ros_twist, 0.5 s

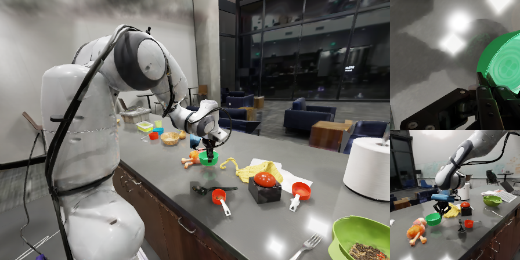R 554 163 95, 12 16 -98, 68 71 20, 3. Camera -14 -341 543, 65 69 -33, 71 -70 -8

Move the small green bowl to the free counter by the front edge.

twist: {linear: {x: -0.101, y: 0.056, z: 0.002}, angular: {x: 0.01, y: 0.00, z: -0.01}}
gripper: {position: 0.000}
